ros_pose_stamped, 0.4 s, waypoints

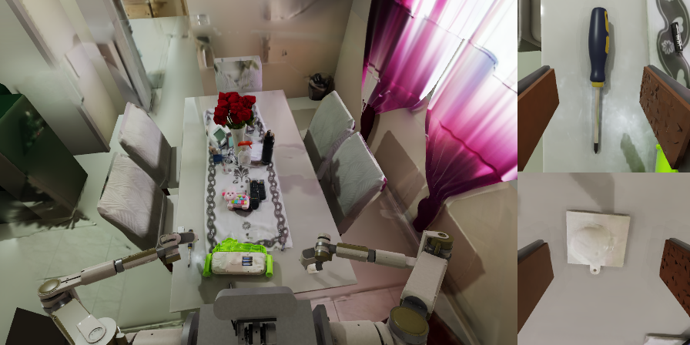R 367 -282 55, 0 -1 -100, -20 98 -1, 69. L 488 336 129, 41 4 -91, 10 -100 0, 53. Camera -73 -2 1302, 64 -2 -77, -4 -100 0
right_pose: {position: {x: 0.3673, y: -0.2823, z: 0.0552}, orientation: {x: 0.099, y: -0.995, z: 0.004, w: 0.000}}
right_gripper: {position: 0.0691}
left_pose: {position: {x: 0.4885, y: 0.3363, z: 0.1293}, orientation: {x: -0.976, y: -0.047, z: -0.211, w: 0.010}}
left_gripper: {position: 0.0525}

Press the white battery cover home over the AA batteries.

right_pose: {position: {x: 0.3667, y: -0.2926, z: 0.0514}, orientation: {x: 0.057, y: -0.998, z: 0.004, w: 0.000}}
right_gripper: {position: 0.0698}
left_pose: {position: {x: 0.4872, y: 0.3373, z: 0.1265}, orientation: {x: -0.977, y: -0.046, z: -0.210, w: 0.012}}
left_gripper: {position: 0.0521}
